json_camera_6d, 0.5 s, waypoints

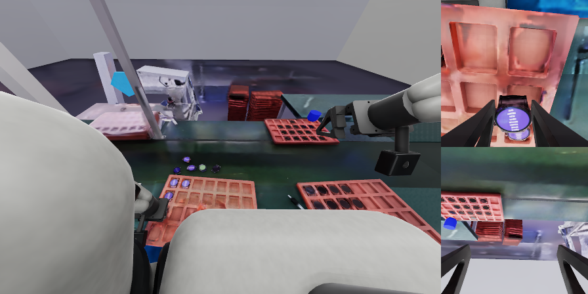R 303 -43 319, -1 17 98, -100 3 -1, 89. L -235 266 478, 0 70 71, -100 -1 1, 38. Base. Camera 598, 1 -70 -71
{"right": {"position": [0.303, -0.043, 0.319], "rotation": [0.034, 0.984, -0.173, -0.999, 0.033, -0.013], "gripper": 0.089}, "left": {"position": [-0.235, 0.266, 0.478], "rotation": [-0.015, 0.714, -0.700, -1.000, -0.009, 0.012], "gripper": 0.038}, "base": [0.000, 0.000, 0.000]}

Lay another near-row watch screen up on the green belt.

{"right": {"position": [0.303, -0.043, 0.319], "rotation": [0.034, 0.984, -0.172, -0.999, 0.032, -0.014], "gripper": 0.090}, "left": {"position": [-0.218, 0.223, 0.519], "rotation": [0.156, 0.705, -0.692, -0.988, 0.109, -0.111], "gripper": 0.033}, "base": [0.000, 0.000, 0.000]}
